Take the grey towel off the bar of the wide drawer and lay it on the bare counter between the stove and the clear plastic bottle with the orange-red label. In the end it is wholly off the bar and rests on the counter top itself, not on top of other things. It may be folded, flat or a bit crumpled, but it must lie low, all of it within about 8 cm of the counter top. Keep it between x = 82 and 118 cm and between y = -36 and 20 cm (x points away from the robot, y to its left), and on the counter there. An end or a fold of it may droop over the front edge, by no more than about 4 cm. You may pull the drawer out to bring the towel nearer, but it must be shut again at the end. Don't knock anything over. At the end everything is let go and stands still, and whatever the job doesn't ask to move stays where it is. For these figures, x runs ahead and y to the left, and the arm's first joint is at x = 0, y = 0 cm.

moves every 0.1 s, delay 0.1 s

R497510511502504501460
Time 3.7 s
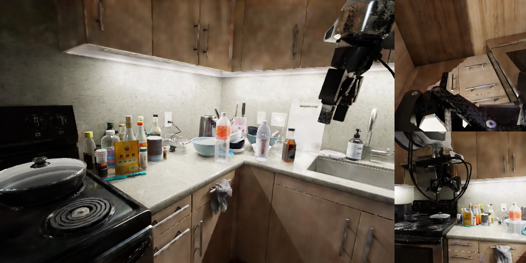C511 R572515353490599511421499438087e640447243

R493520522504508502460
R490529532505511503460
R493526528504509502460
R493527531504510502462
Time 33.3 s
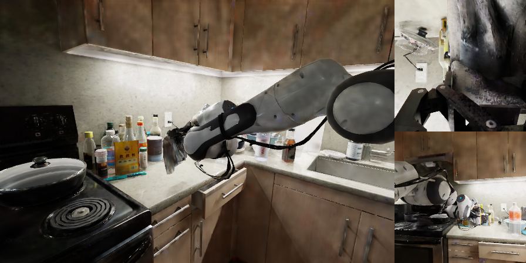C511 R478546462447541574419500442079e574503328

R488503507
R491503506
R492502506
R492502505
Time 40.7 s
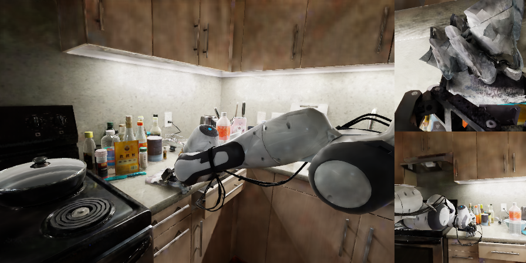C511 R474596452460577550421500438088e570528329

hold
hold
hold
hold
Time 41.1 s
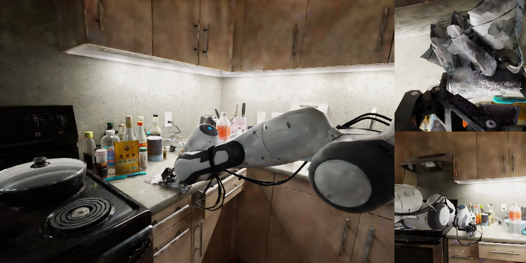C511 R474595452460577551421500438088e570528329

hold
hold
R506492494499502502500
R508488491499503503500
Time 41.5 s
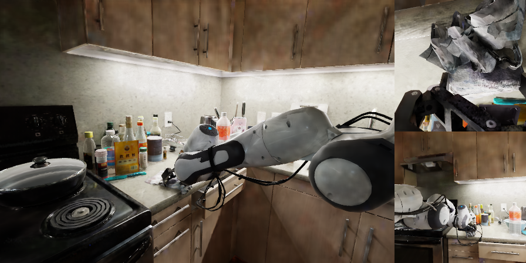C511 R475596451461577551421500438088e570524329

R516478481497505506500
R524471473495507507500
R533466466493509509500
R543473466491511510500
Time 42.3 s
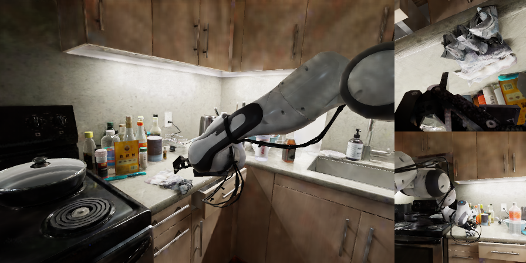C511 R491583442454573551414477455088e579493328

R548507495492512512500
R547506499493513512500
R543505501494512512500
R547506504494513512500
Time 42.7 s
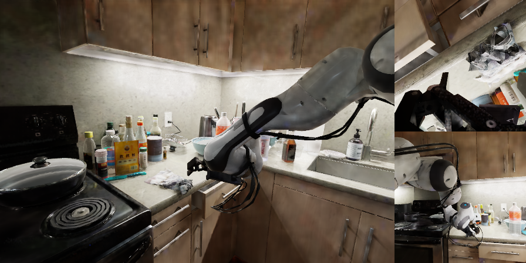C511 R503586440451572550413463468088e591488331

R549508506493514513500
R544507507494513512500
R546512510493514514500
R546517513493516516500
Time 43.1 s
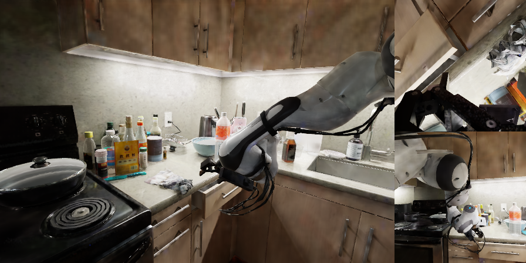C511 R514587439449570550414453479088e602486335

R536517514494514513500
R536525519494516515500
R535530523493517516500
R527526522494515514500
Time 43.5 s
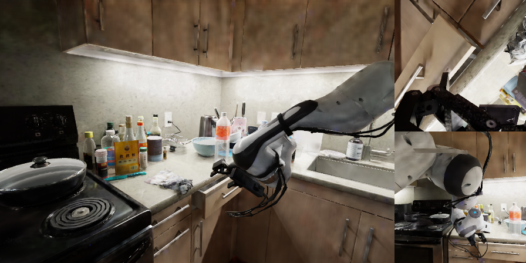C511 R525591440446567552420440494088e615490339

R529532526493517515500
R530535530493519517500
R523529528495516514500
R525533532494517516500
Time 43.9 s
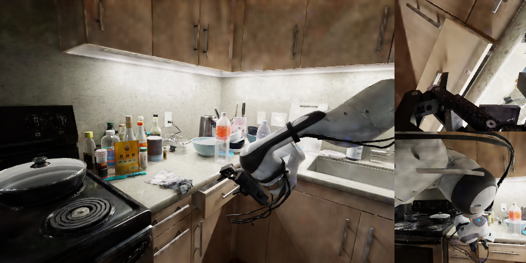C511 R531597442445565553427432507088e623497342

R529538535493519518500
R525532533495516515500
R525535534494518516500
R524537535493519517500
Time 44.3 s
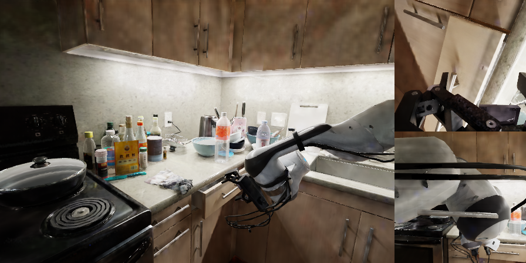C511 R536604446443561555439424521088e630509345

R515539539494518514500
R510540540496515511500
R506539538497512508500
R502536535498510506500
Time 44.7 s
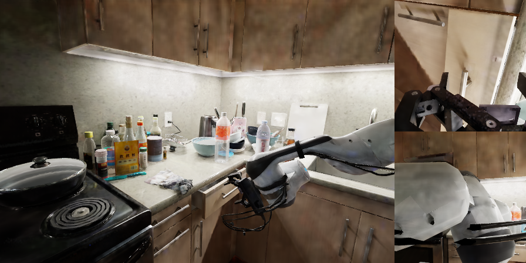C511 R537610451442557558450419530088e631519346

R501533532498508504500
R502530530498508503500
R504527527498507503500
R506526525498507502500
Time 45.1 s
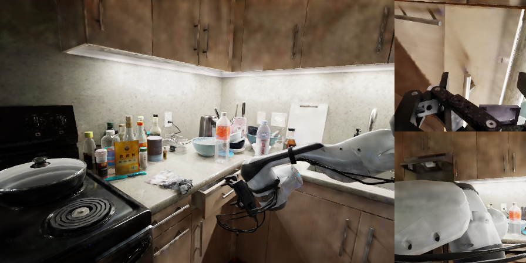C511 R534613456442556560454417532088e626526347

R508527523498506502500
R509527521498506502500
R510527520498506501500
R510527519498506501500
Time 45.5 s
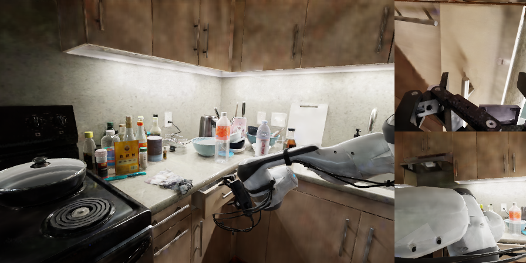C511 R532615458442555560455417533088e623528347

R511525517498505501500
R513524515498505500500
R515523513498505500500
R515522513498505500500
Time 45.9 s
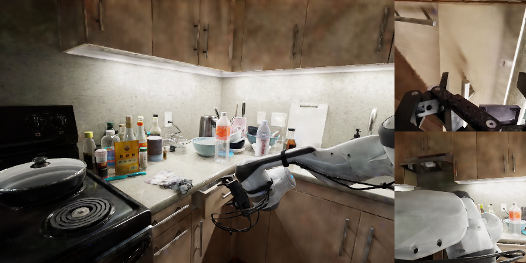C511 R531615459442555560456417533088e622530346

R515522512498505500500
R515523512498505500500
R515520512499504500500
R514512513500504500500
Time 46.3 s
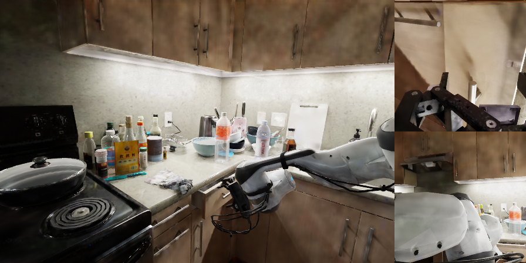C511 R532619459442556560457417536088e621531346

R512502513501503500500
R508495512
R504492508
R500494503
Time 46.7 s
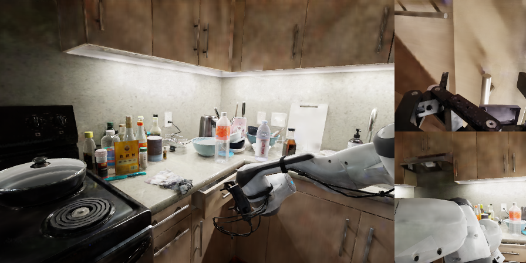C511 R535622463445556562458417537088e620535346

R499496499
R498498497
R499498497
R500498497
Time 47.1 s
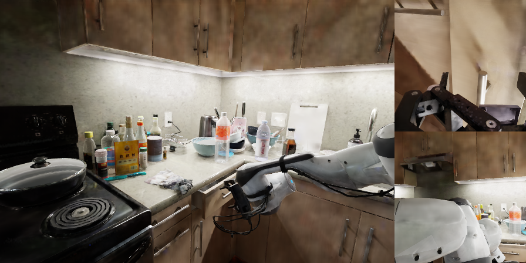C511 R535621463444556562458417536088e620534346

R500498498
R501498498
R501498498
R501499498
R501499498
R501499498
R502500498
R502500499
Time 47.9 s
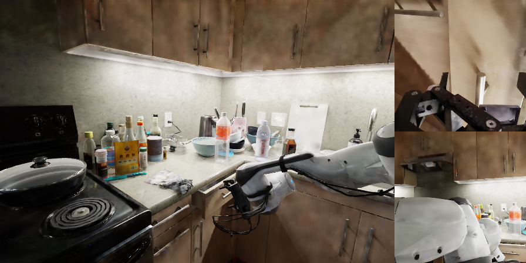C511 R534621463444555562458417536088e620534346

R502501499
hold
hold
hold
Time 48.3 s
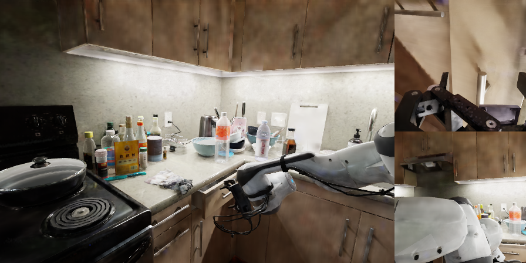C511 R535621462444556561458417537088e620534346

hold
hold
R500500501500500499460
R500500501500500499460
R500500501500500500460
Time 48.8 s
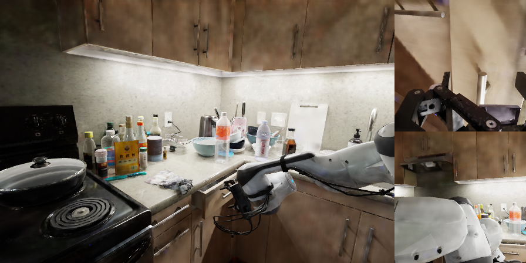C511 R535621462444556561457417537074e620534346

R499500500500500500460
R499500500500500500460
R499500500500500500460
R499500500500500500460
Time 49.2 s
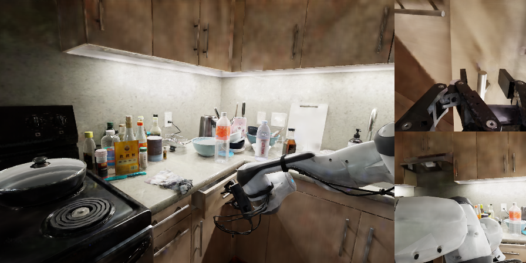C511 R535621462444556561457417536037e620534346

R499500500500501500463
R500500500500501500473
R500500501500501500482
R501501501500501500488
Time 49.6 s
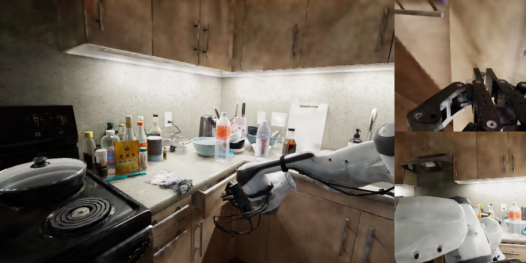C511 R535621462444556561457417536012e620534346

R501501501500501500488
R501501501500501500488
hold
hold
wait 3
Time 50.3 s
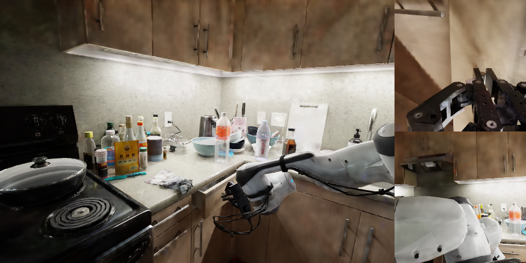C511 R535621462445556562457417537012e619534346

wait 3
R495500505
R490500510
R481500517
R475500523
R477500520
R477500521
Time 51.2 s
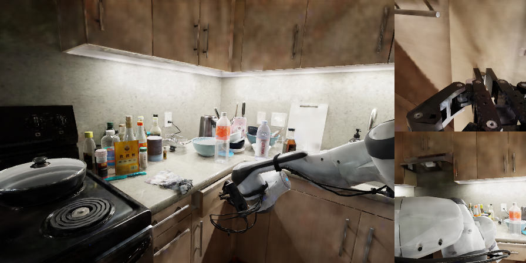C511 R530621466446556562457418537012e612535345

R479500519
R480500519
R483500516
R485500514
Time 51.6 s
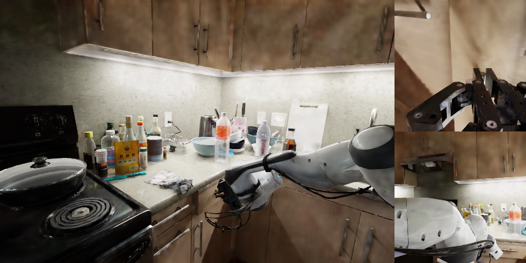C511 R526621470446557562457418538012e603537344

R487500513
R488500512
R488500511
R491500509
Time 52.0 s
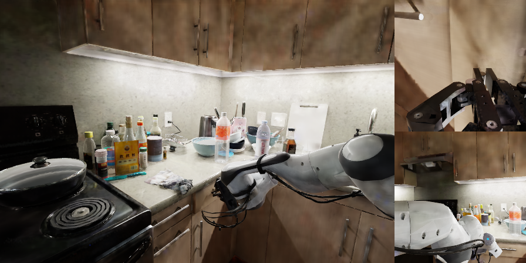C511 R523621472446557562457418538012e598541341

R491500509
R492500509
R493500507
R495500506
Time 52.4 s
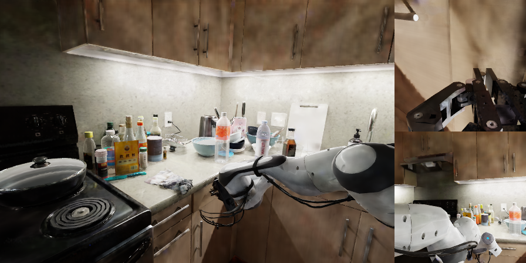C511 R521621474446557562457418538012e594544339

R497500504
R499500503
R499500502
R499500502
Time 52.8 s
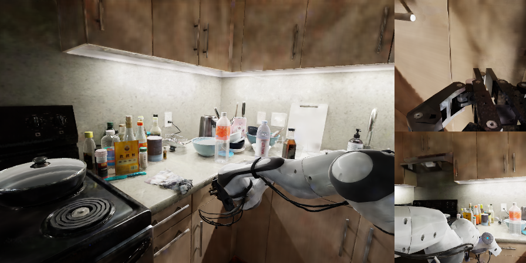C511 R520621474446556562457418537012e592547338

R500500502
hold
hold
R500500500
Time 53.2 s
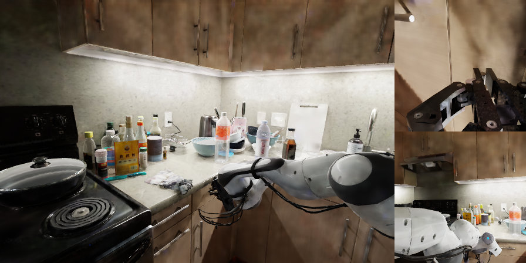C511 R520621475445556562458418537012e591548337

hold
R501500499
R501500498
R505500495
R505500495
R505500495
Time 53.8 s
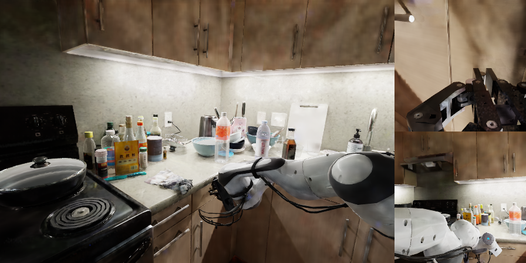C511 R520621475444555562458417537012e592547337

R504500495
R504500496499500499519
R504500496499500499519
R504500496499500499518
